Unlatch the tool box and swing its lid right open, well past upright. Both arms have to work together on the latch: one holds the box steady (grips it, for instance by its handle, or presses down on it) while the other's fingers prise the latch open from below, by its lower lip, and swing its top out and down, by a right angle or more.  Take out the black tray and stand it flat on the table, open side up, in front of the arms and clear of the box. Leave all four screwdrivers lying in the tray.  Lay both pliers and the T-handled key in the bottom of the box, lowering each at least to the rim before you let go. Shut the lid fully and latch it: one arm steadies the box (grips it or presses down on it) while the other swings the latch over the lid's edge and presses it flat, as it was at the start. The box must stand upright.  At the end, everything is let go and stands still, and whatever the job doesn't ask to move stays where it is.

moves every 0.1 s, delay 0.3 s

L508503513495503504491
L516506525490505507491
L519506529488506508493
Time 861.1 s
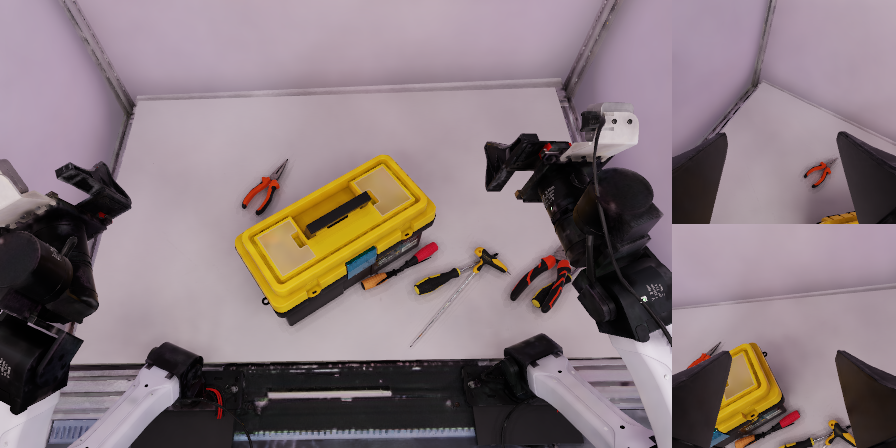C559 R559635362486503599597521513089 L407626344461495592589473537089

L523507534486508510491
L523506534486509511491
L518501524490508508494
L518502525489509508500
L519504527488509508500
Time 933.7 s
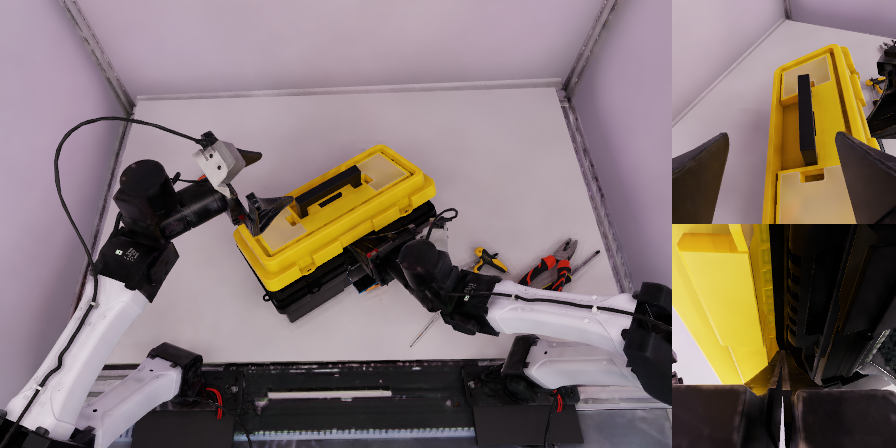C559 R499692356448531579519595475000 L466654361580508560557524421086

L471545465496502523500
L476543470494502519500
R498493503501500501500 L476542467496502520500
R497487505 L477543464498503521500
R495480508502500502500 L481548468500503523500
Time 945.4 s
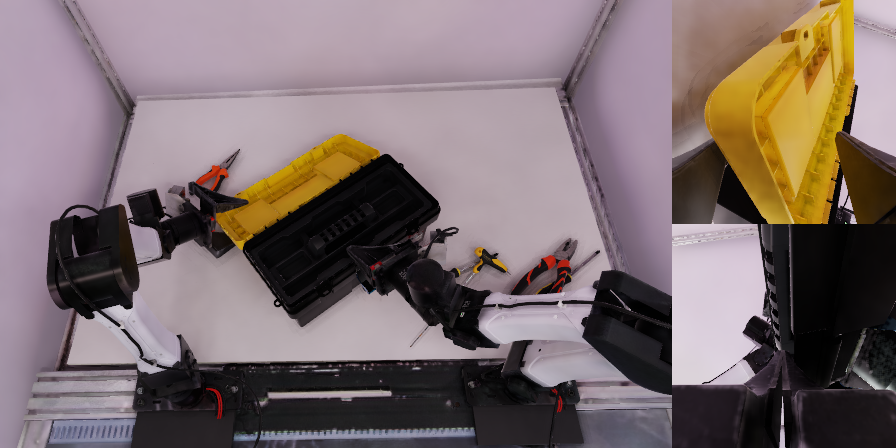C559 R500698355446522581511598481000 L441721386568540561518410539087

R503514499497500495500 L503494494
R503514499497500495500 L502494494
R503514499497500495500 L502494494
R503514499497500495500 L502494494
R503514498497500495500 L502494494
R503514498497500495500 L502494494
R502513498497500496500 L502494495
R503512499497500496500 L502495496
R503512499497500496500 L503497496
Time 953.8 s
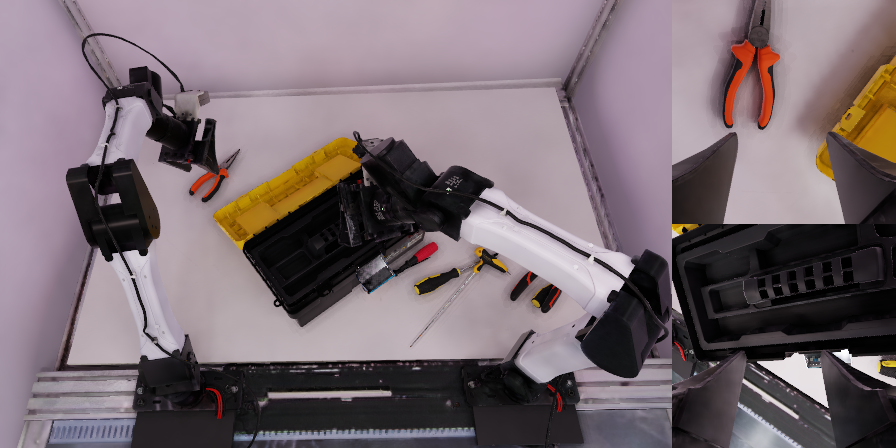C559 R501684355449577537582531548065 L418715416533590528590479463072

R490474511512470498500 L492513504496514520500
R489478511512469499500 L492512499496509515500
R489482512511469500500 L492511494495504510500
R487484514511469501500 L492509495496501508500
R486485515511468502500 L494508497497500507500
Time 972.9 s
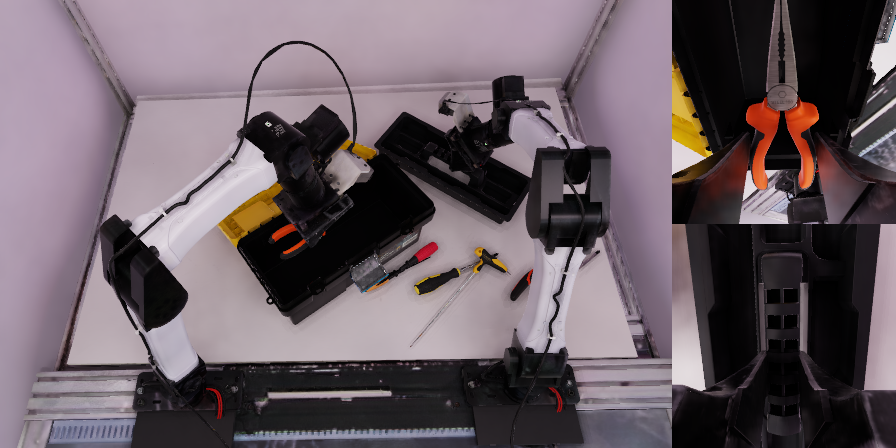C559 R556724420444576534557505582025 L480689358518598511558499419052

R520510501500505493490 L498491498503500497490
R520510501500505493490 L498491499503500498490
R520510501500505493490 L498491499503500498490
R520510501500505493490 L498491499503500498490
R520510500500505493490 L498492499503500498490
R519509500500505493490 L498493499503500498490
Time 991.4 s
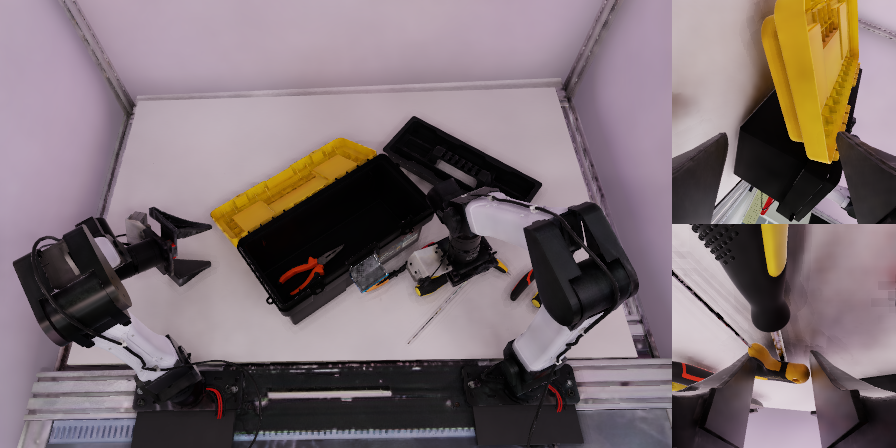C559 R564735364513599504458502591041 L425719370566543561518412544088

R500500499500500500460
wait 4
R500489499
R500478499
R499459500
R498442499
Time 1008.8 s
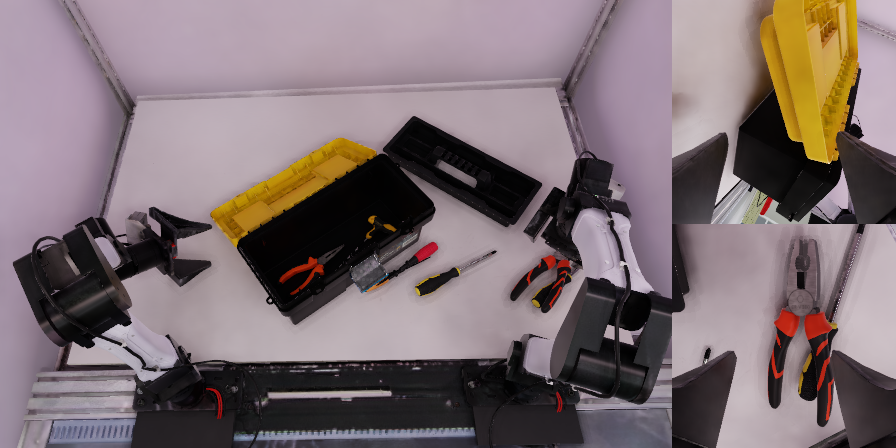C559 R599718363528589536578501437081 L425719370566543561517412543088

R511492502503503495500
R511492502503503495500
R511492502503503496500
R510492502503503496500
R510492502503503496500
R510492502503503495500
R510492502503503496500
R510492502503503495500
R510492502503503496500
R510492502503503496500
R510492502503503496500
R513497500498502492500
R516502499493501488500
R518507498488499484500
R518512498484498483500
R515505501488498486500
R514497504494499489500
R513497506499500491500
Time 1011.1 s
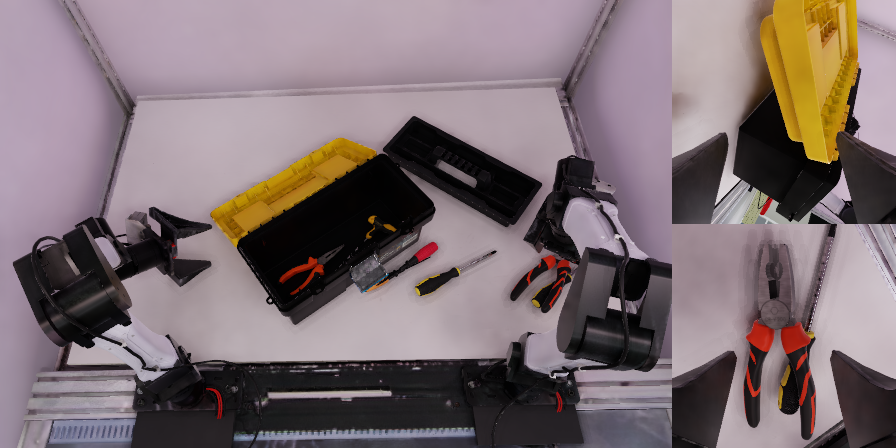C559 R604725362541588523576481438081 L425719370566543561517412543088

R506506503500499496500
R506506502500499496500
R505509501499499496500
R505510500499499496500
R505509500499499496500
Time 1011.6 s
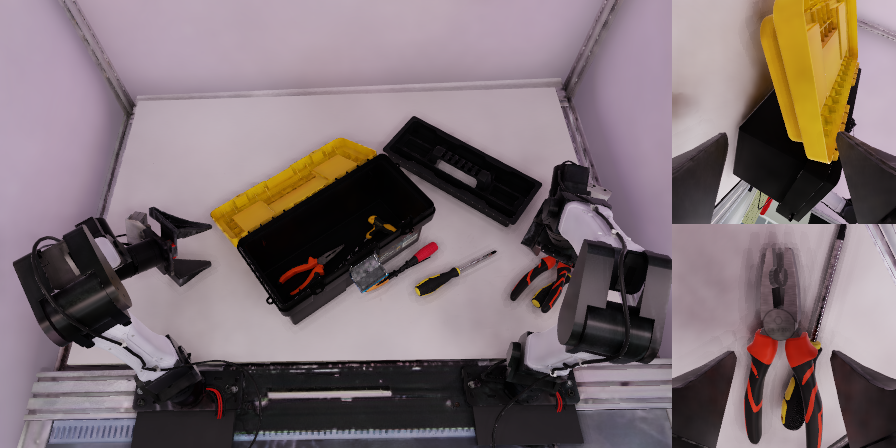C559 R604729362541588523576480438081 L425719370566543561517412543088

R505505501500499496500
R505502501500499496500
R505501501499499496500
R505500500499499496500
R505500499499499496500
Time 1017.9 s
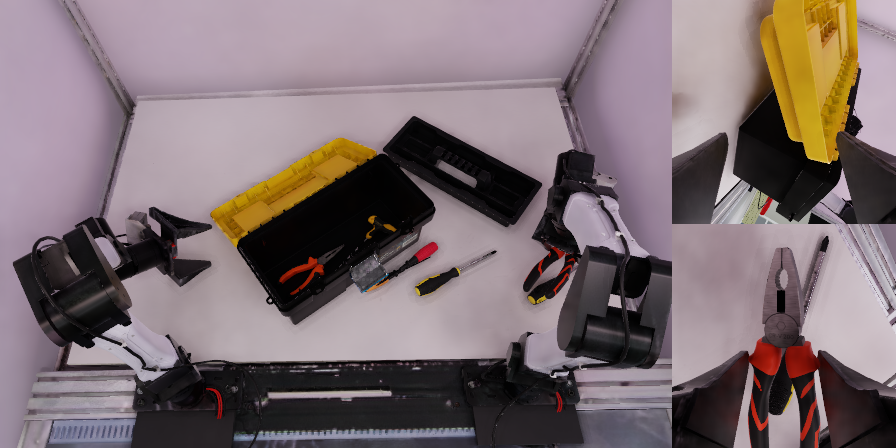C559 R605720362544587522577477440059 L425719370566543561517412543088

R501485504504501499490
R501486504504501499490
R501486505504500499490
R502486505504501499490
R502486505504501499490
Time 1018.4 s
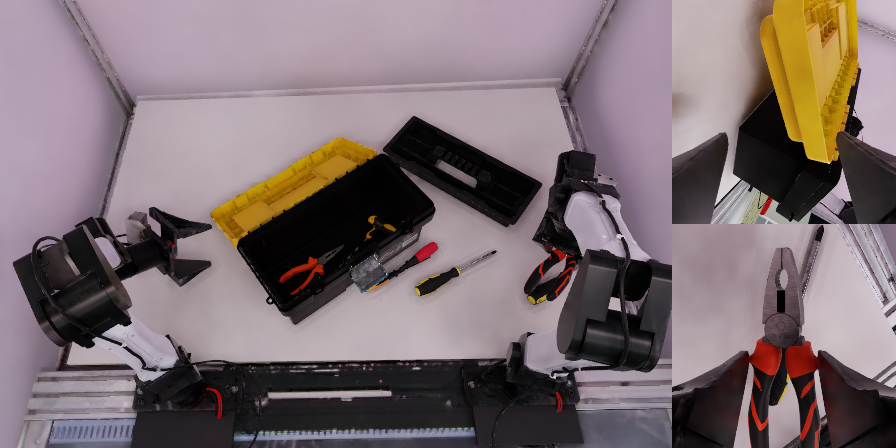C559 R605720361543588520577476441059 L425719370566543561517412543088

R502486506504501499490
R502486506504501499490
R502486506504501499490
R502487505504501499490
R501487505504501499490
R502487505504501499490
R502488505504501499490
R501488505504501499490
R501487505504501499490
R502488505504501499490
R502487505504501499490
R502487505504501499490
R501488505504501499490
R501488505504501499490
R502488505504501499490
R498474509503498500490
R494460513503495500490
R488455519502487501490
R482460523500480502490
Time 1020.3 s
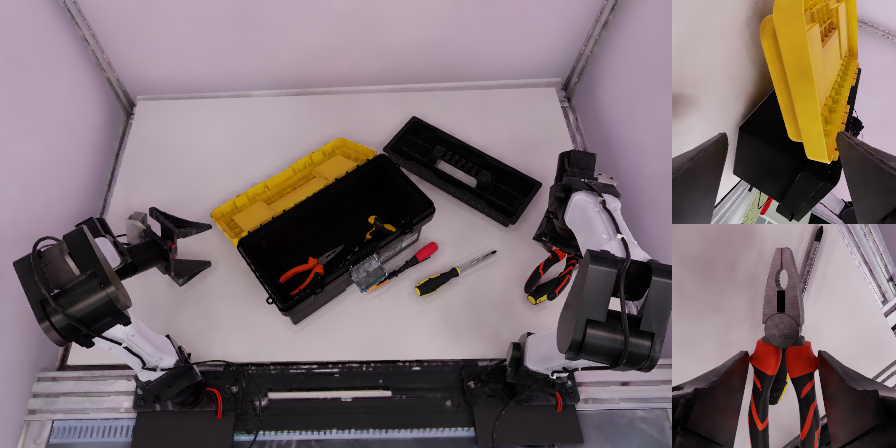C559 R605719361543588520577476441059 L425719370566543561517412543088

R475469521497475503490
R471474520494473505490
R468477522494471505490
R467477523494471505490
R466478521495471505490
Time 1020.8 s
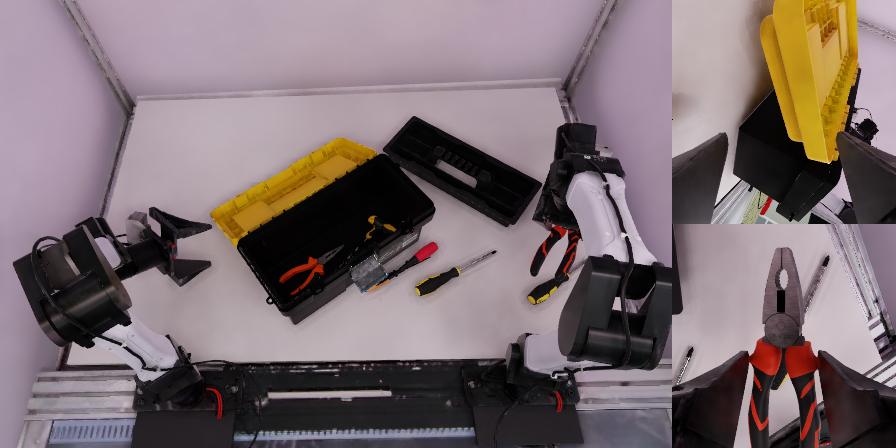C559 R600706369539587529587475457059 L425719370566543561517412543088

R465476520495471505490
R465477519495470505490
R464477518495470505490
R462478516495470505490
R461478514495470505490
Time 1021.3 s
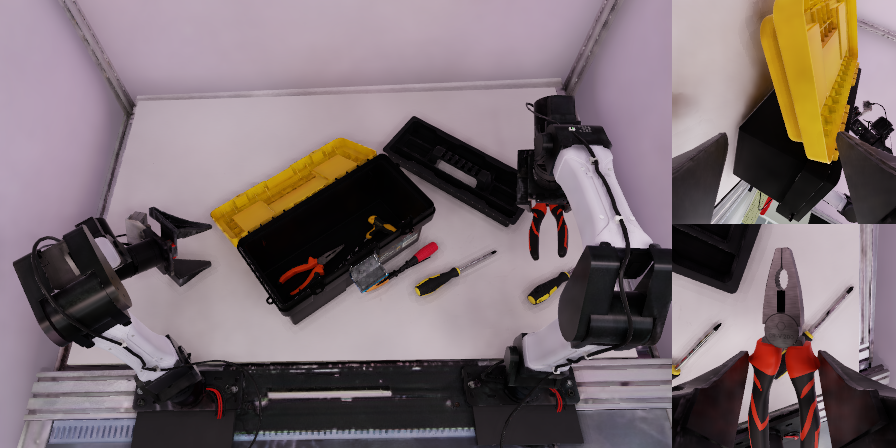C559 R589698378527590534596475489059 L425719370566543561517412543088

R460478513496470505490
R460478511496470505490
R459478509497470505490
R458478508496470505490
R457478506497470505490
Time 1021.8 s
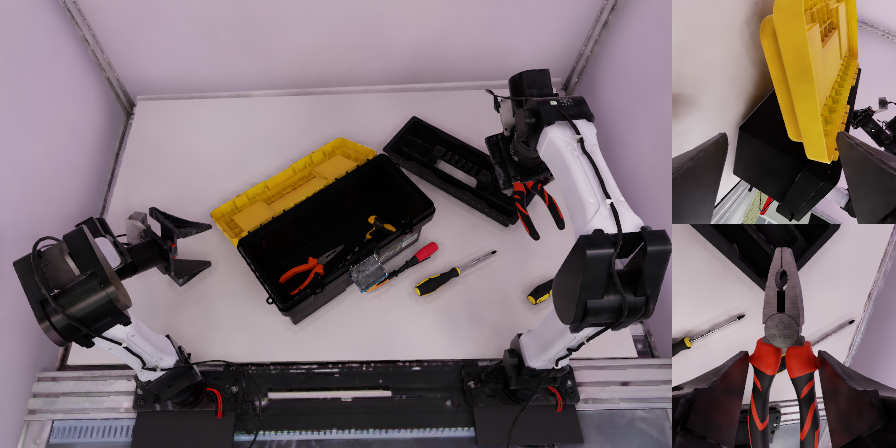C559 R577691384514592537594477523059 L425719370566543561517412543088

R457479505497469505490
R457480503497469505490
R457480501497469505490
R456482500498470506490
R455484498498470506490
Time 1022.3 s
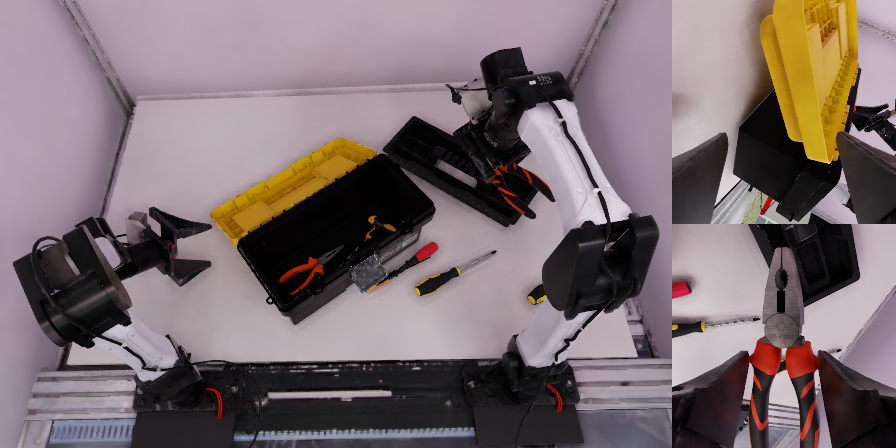C559 R563683388499593536579479557059 L425719370566543561517412543088

R454487497498470506490
R453489497499469506490
R452492496499469506490
R453494495499469506490
R452494494500469507490
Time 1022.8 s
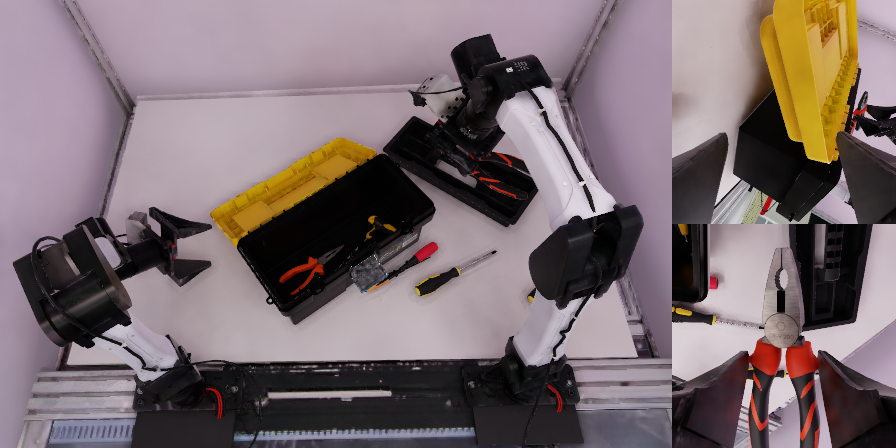C559 R549679389486594532555480581059 L425719370566543561517412543088

R451494494500469507490
R450493492501469508490
R449492492501469508490
R449492490501470509490
R449492489501470509490
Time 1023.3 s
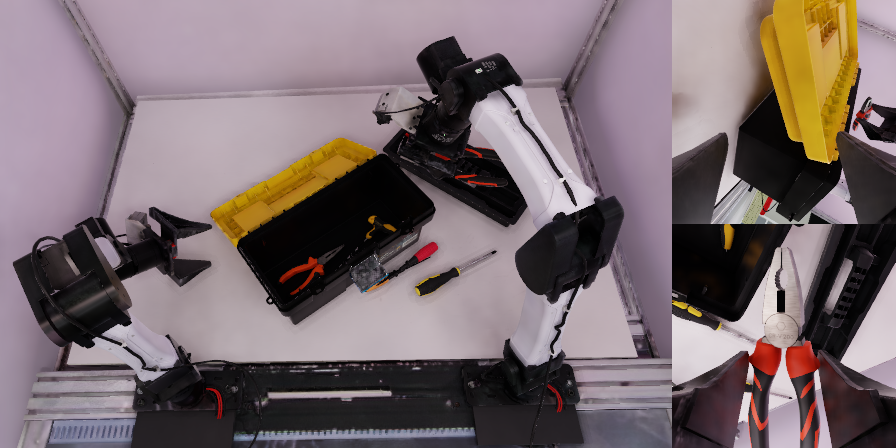C559 R536680388476594525528482594059 L425719370566543561517412543088

R449492486501470509490
R448492484501469509490
R448492482501469510490
R448491480501469511490
R449491478501469511490
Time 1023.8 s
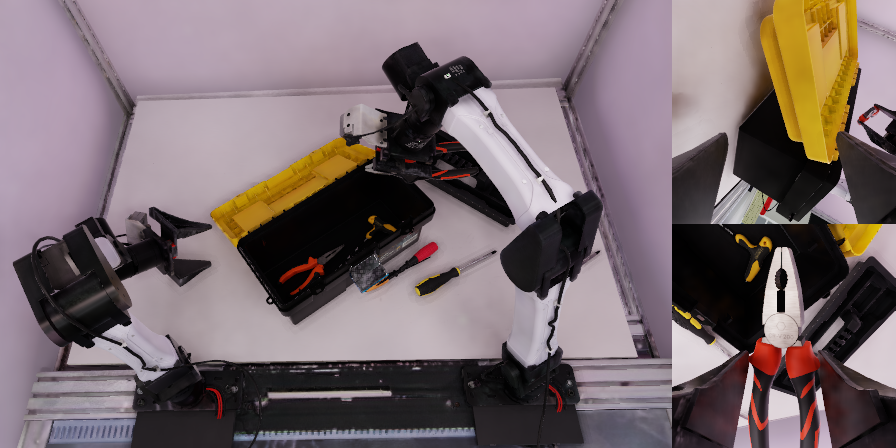C559 R521680385467593517495480598059 L425719370566543561517412543088

R448490477501469511490
R447489473500472512490
R447490470497475513490
R451490469496479513490
R457489471495483512490
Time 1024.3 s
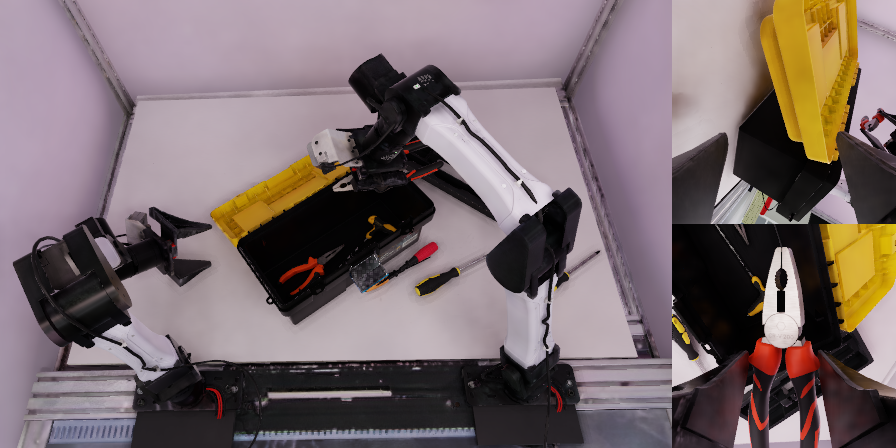C559 R506680380459591507464477590059 L425719370566543561517412543088

R463489474494486511490
R468488476494489511490
R472488478494491510490
R477489479494492510490
R478489481494493509490
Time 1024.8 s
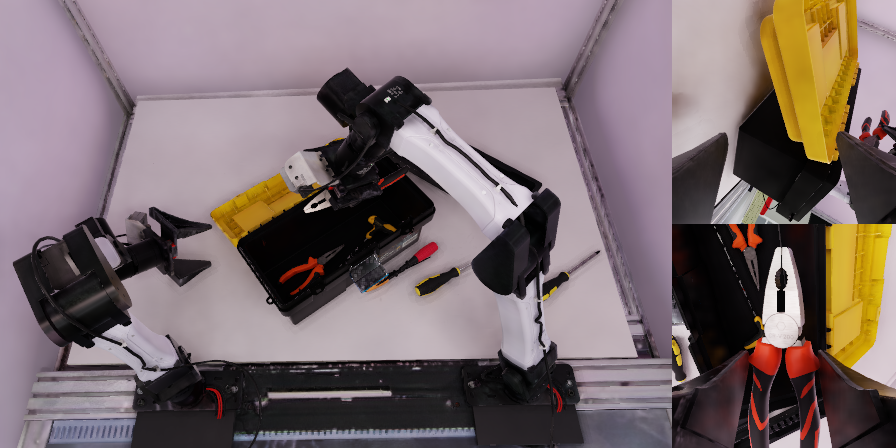C559 R493680372454589497449477583059 L425719370566543561517412543088

R479489482494493509490
R480489483495494509490
R480489482494494509490
R480488481494494509490
R482488483495494509490
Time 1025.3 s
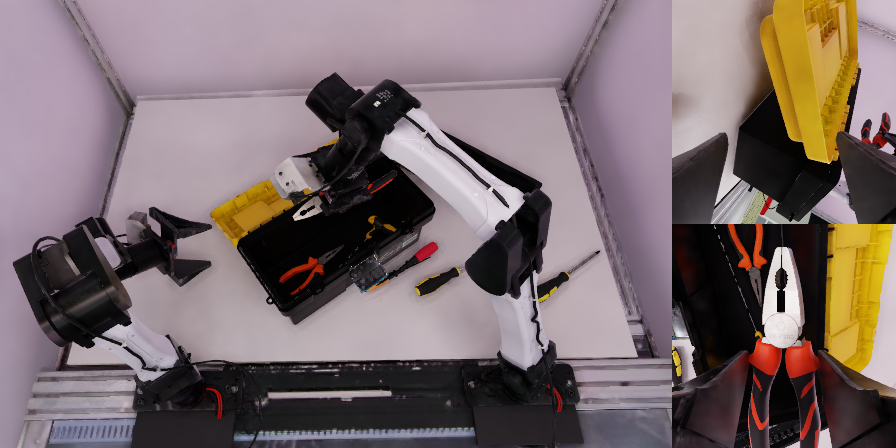C559 R489681369452588493446477581059 L425719370566543561517412543088

R485489485495495508490
R487489487495496508490
R488489488495496508490
R488489488495496508490
R488489488495496508490
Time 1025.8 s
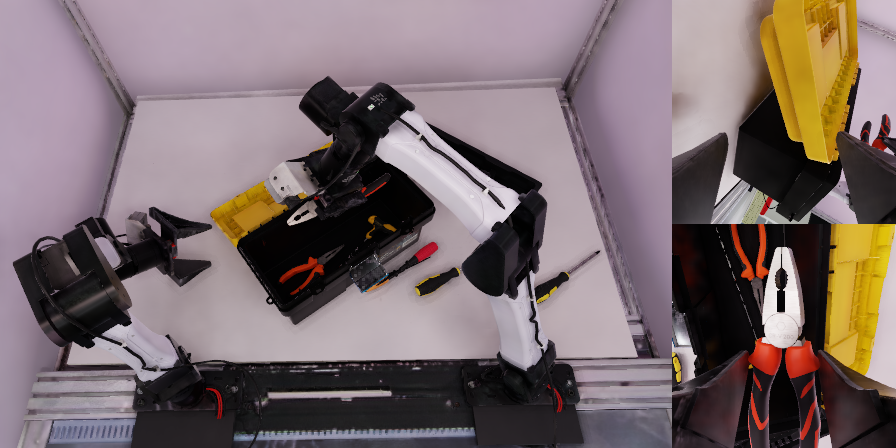C559 R487681368452587491444478580059 L425719370566543561517412543088

R489489488495496508490
R489489489496496508490
R490490489496497507490
R490490490496497506490
R491490491496497506490
R491490491497497506490
R491491490496497506490
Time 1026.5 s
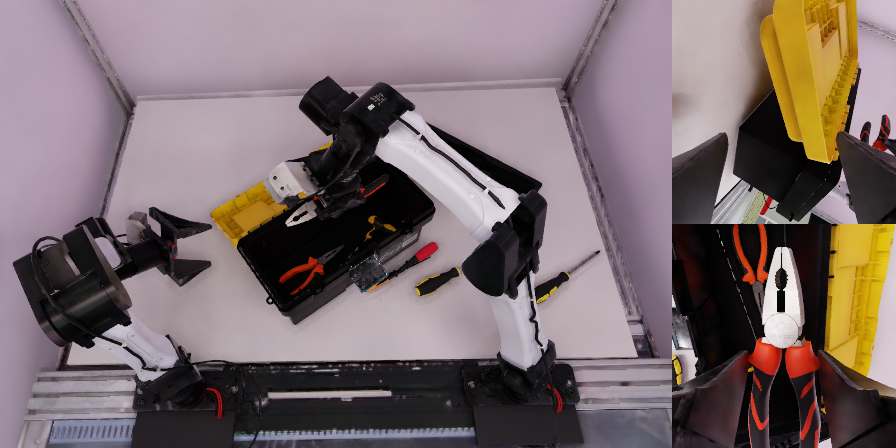C559 R487680367451586489444478580059 L425719370566543561517412543088

R492492490496497506490
R492492490496497506490
R492492490496497506490
R492492490496497506490
R492492490496497506490
R493493491497498505490
R494493493498498504490
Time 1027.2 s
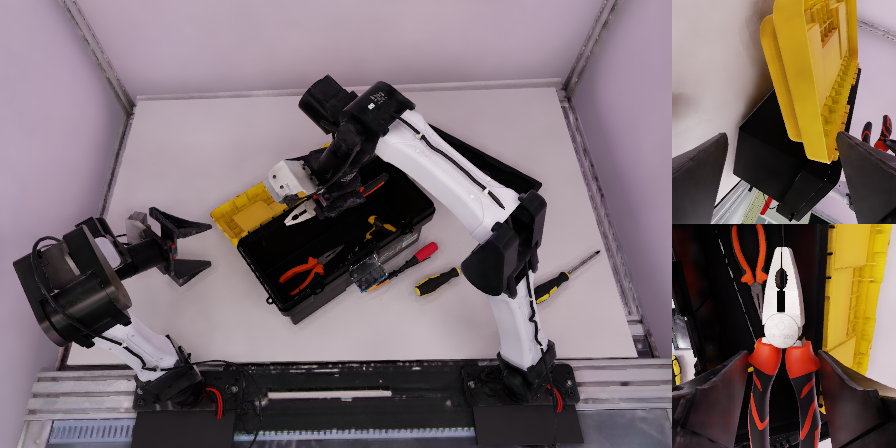C559 R486680367450586489444477580059 L425719370566543561517412543088

R496494495499499503490
R497495497
R498495498
R498495498
R498495498
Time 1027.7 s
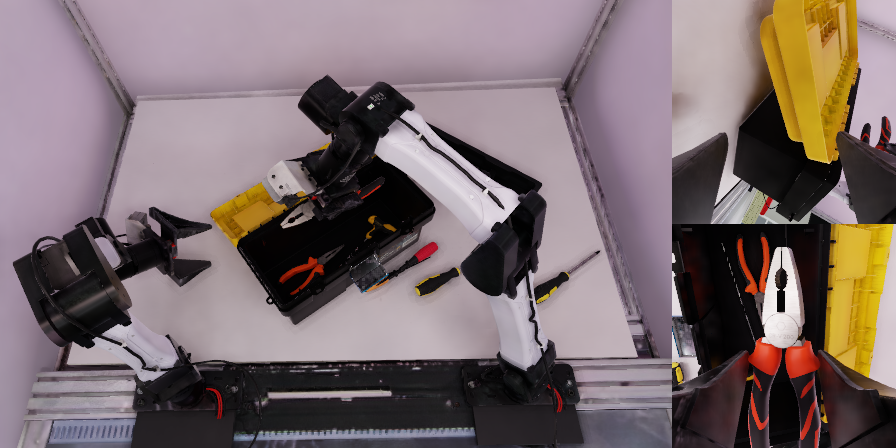C559 R485679365448584486443478579059 L425719370566543561517412543088

R498495498
R499508498498500499490
R499522498496500496490
R499535498494500493490
R500547498492500490490
R499553500491500489490
R499553501492500489490
R500542501494501491490
R501535501495501493490
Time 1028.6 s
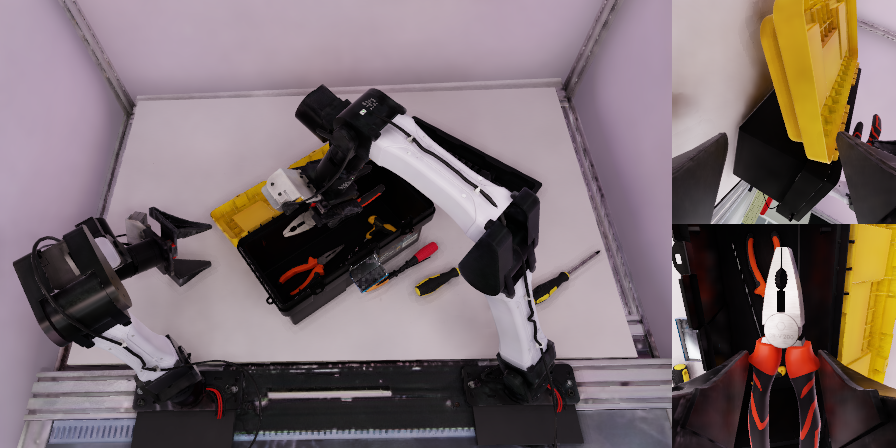C559 R485689364454586479441488580059 L425719370566543561517412543088

R502529500497501494490
R503529500497501494490
R504530500496501493490
R504529500497501493490
R505526500498501494490
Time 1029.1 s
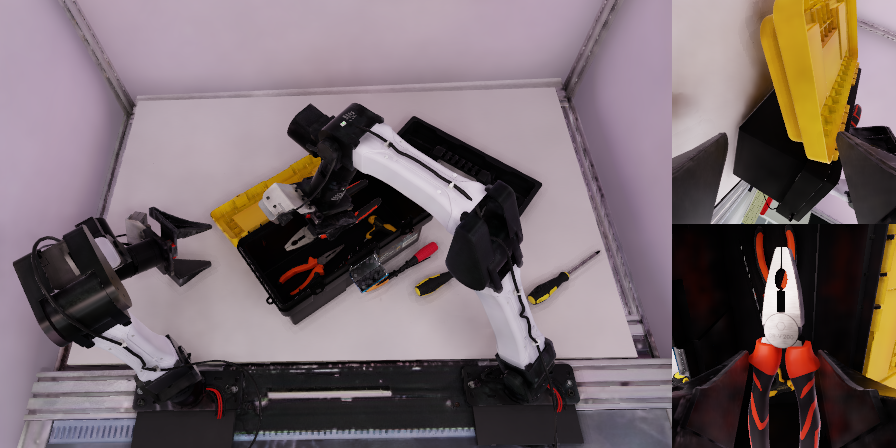C559 R484698364458588475440494580059 L425719370566543561517412543088

R505523499498501495490
R506521499499501496490
R505520499499501496490
R505520499499501496490
R505514499500501497490
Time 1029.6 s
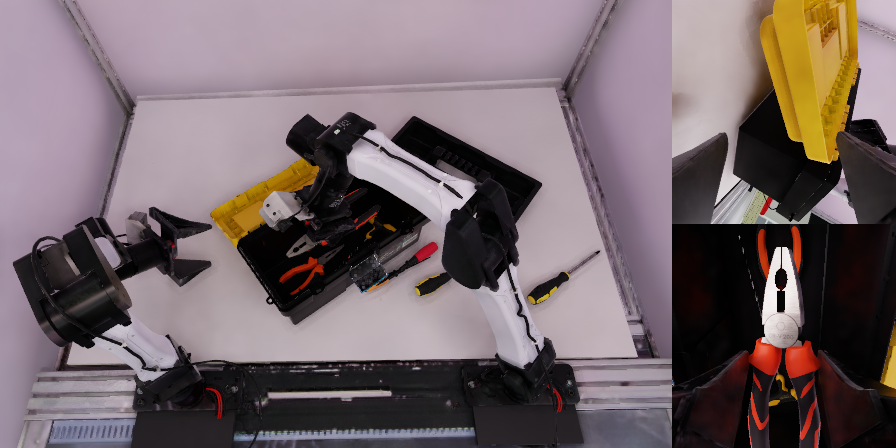C559 R484704364461588473440498580059 L425719370566543561517412543088

R505510499500501497490
R506508499500501497490
R506506499500501497490
R506505498500501497490
R507505498499501496490
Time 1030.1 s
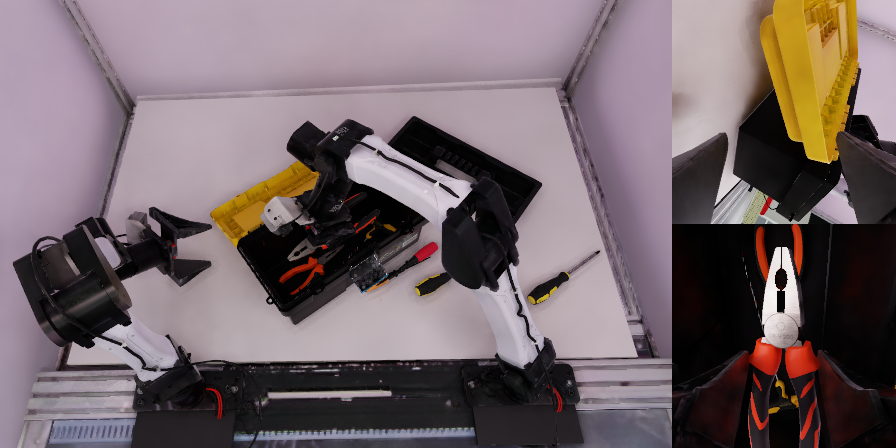C559 R484708364461588473440498580059 L425719370566543561517412543088

R507505498499501496490
R507505498499501496490
R507505497499501496490
R507505497499501496490
R507505498499501496490
R507505498499501496490
R507505497499501496490
R507505497499501496490
R507505498499501496490
R507505498499501496490
R507505497499501496490
R507505497499501496490
R507505498499501496490
R507505498499501496490
R507505497499501496490
R507505497499501496490
R507505497499501496490
R507505498499501496490
R507505498499501496490
R507513497499501496490
R507520497499501496490
R507519498499501496490
R506519499500501497490
R504516501
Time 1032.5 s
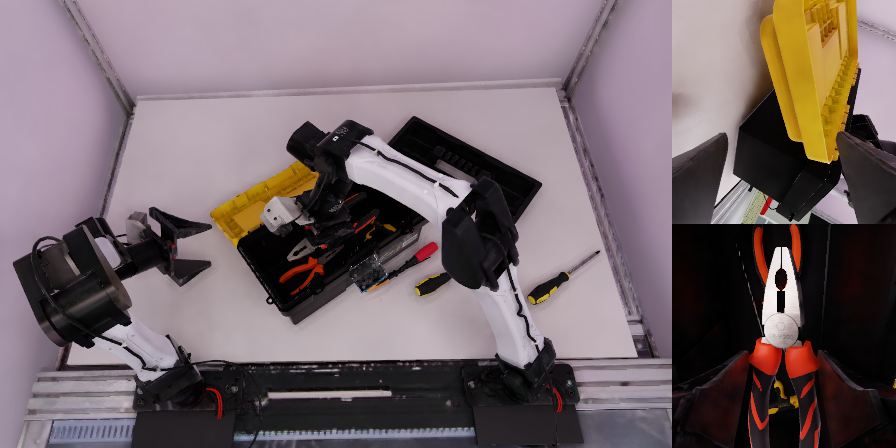C559 R484710364462588472440500580059 L425719370566543561517412543088

R504518501
R505513500
R503509502
R503509502
R504511501
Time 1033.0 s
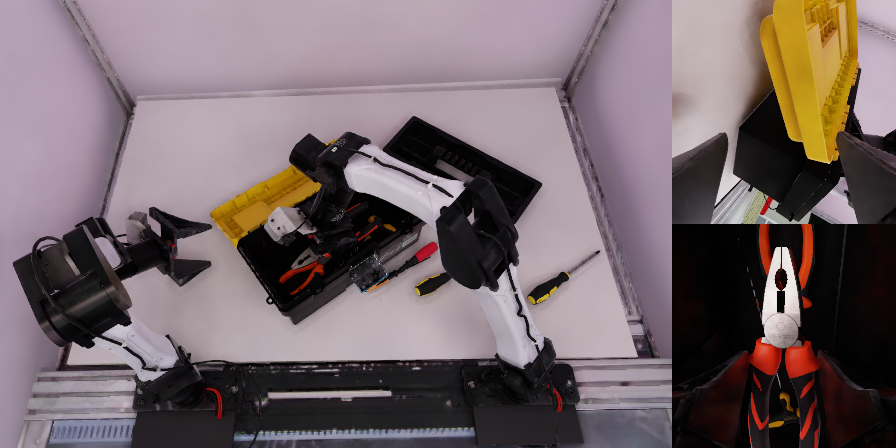C559 R485716363463588472440500580059 L425719370566543561517412543088

R506512500
R506513500
R505509500
R505507501
R505504501
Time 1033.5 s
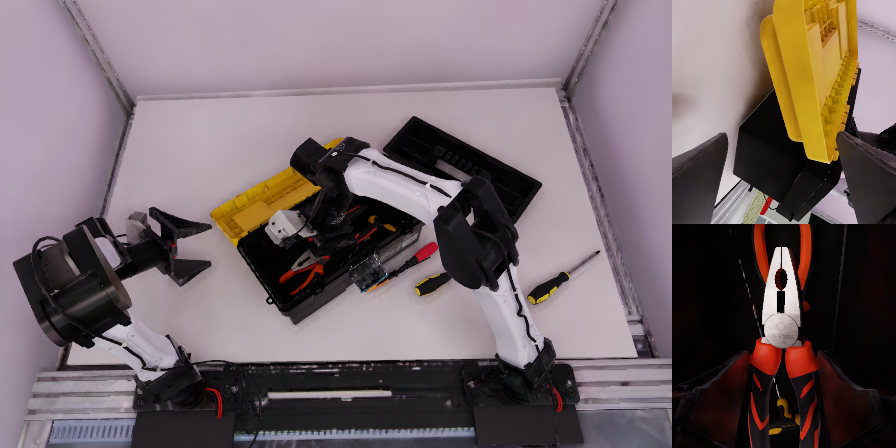C559 R485718363462588472440500580059 L425719370566543561517412543088

R505504500
R506504500
R506504499
R506504499
R506504499
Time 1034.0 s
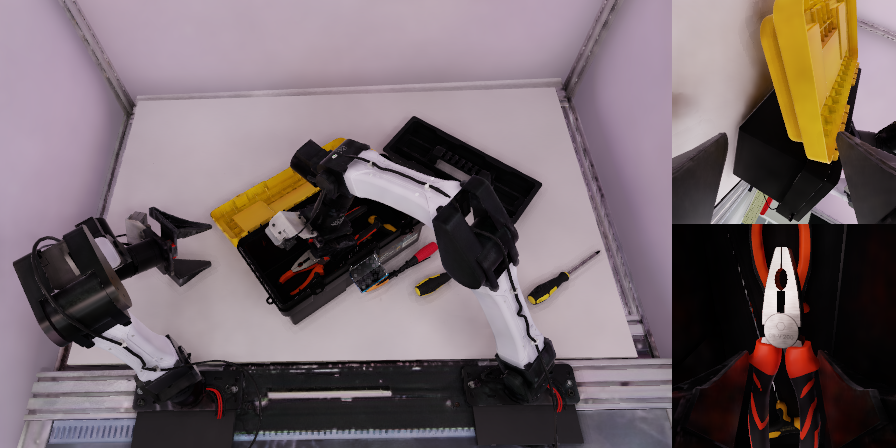C559 R484719364462588472440499580059 L425719370566543561517412543088

R506504499
R507504499
R506504499
R505502500
R503500501
R502499501
R503499501
R502499501
R502499501
R503499501
R502499501
R502499501
R502499501
R503499501
R503499501
R502499501
R502499501
R502499500500501499514
R502499500500501499508
R502499500500501499507
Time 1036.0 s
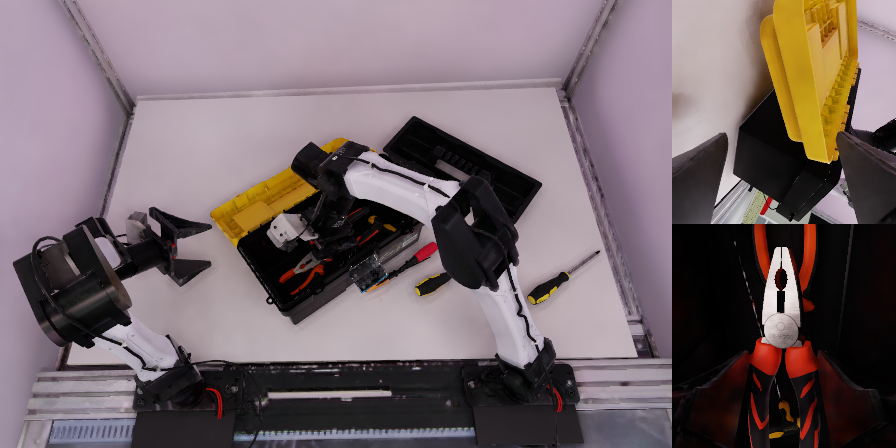C559 R485720363463589472440500580059 L425719370566543561517412543088

R502499500
R502499500
R502499500
R502499500
R502499500
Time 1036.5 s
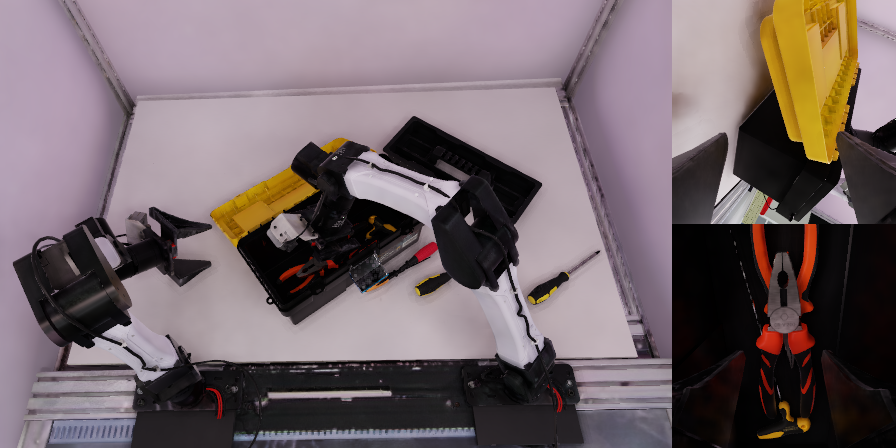C559 R485720363463589472440500580066 L425719370566543561517412543088

hold
R503486500
R504473499
R505458499502500503500
R505447499504500505500
R508441498505500507500
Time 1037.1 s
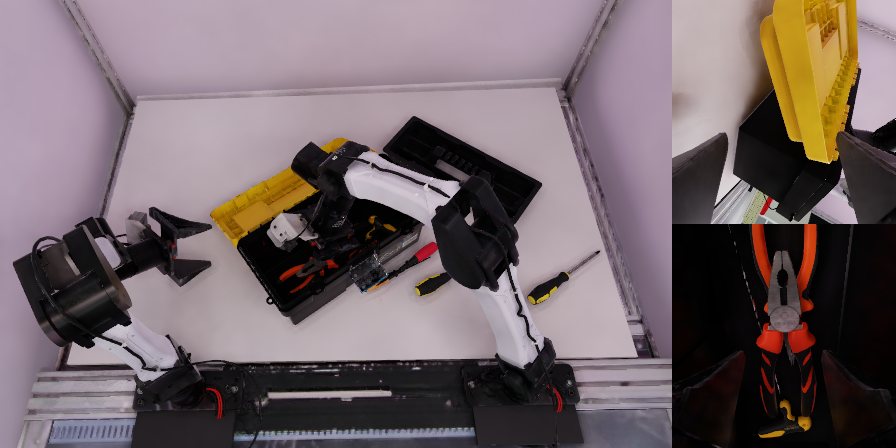C559 R486719364464589473441501581066 L425719370566543561517412543088

R507438499506499508500
R513441498506500509500
R520445496505500508500
R532456495502501506494
R540465495501502504494
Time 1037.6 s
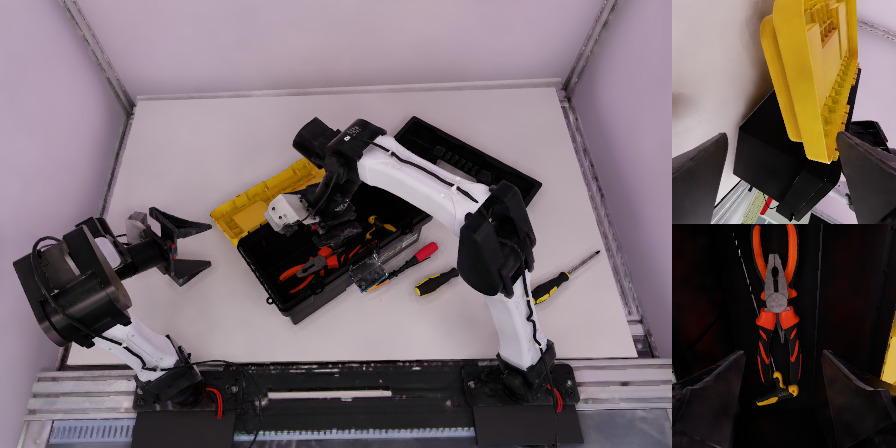C559 R485698364455587481441488580066 L425719370566543561517412543088

R544474494499502502495
R533488492497501501500
R532492489496500500500
R533494487495500500500
R540492485496501501500
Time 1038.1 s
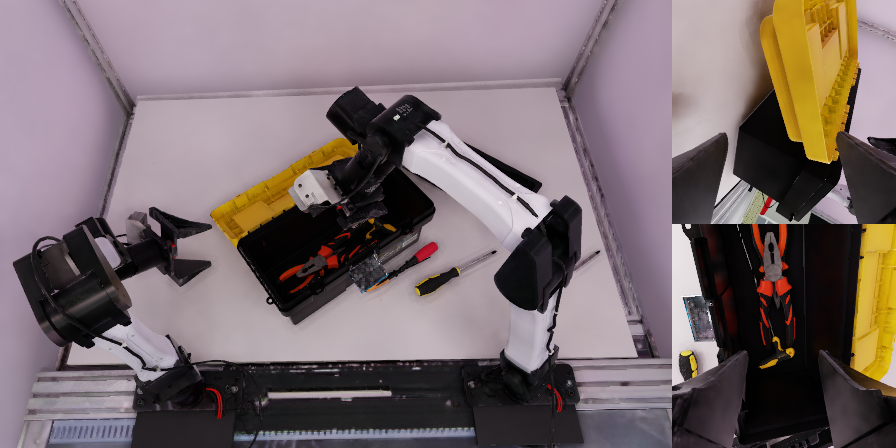C559 R499681363448585490447478582061 L425719370566543561517412543088

R532492487496500501500
R532490484497500502500
R531492481497500502500
R538495479496501502500
R531497483496501502500
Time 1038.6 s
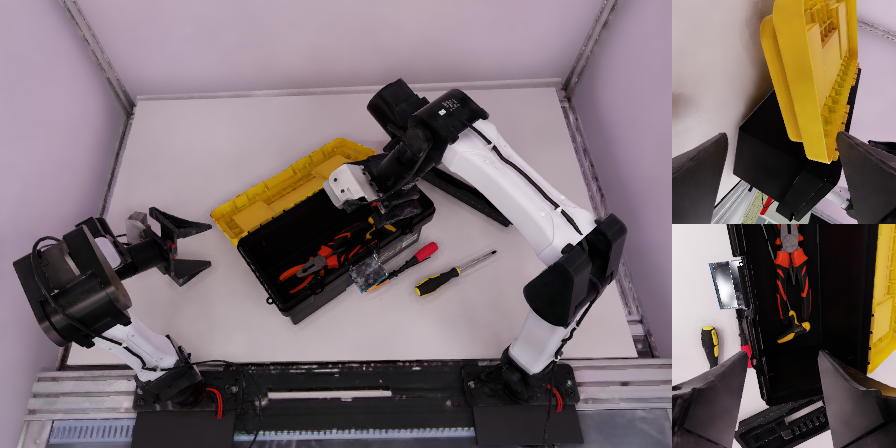C559 R511676361448585492450477583061 L425719370566543561517412543088

R530497481497501502500
R530502479497501502500
R537507476496502502500
R532520485494501500500
R522531495492499499500
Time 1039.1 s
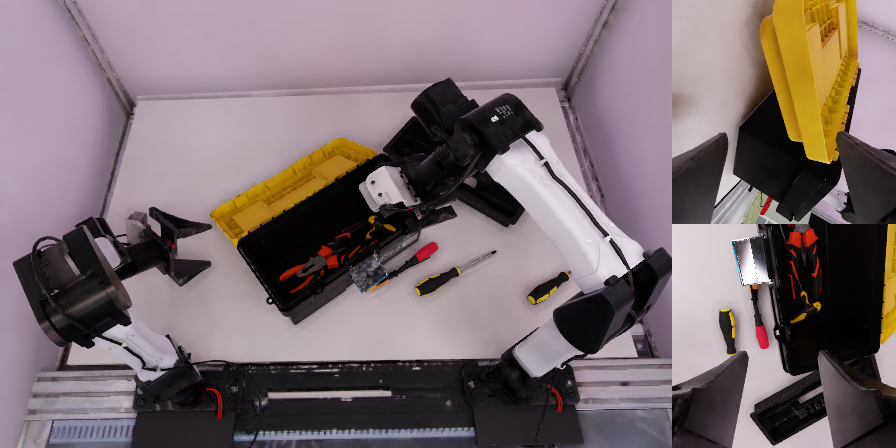C559 R524672355446584496454475585061 L425719370566543561517412543088

R512546504489497497500
R505541507490497497500
R503542511492497498500
R502542513494497499500
R505549514493498499500
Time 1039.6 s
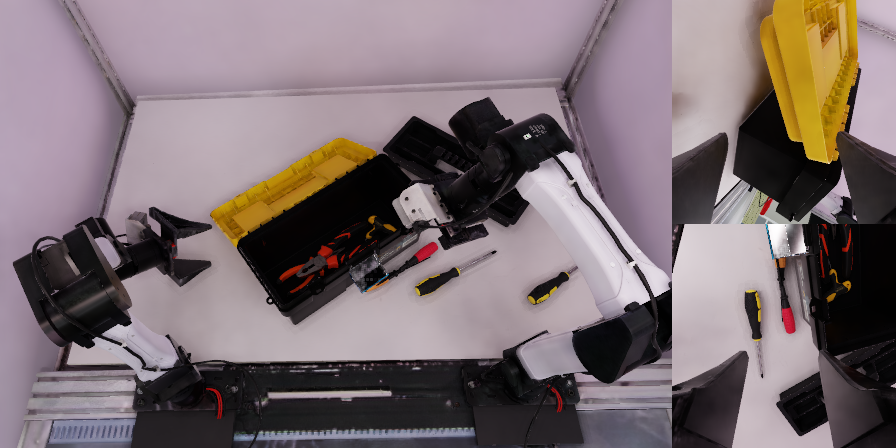C559 R535681352449586492457482588061 L425719370566543561517412543088

R503542513493498499500
R504542511493498499500
R506543509494498499500
R509549505493498499500
R508543504493499499500
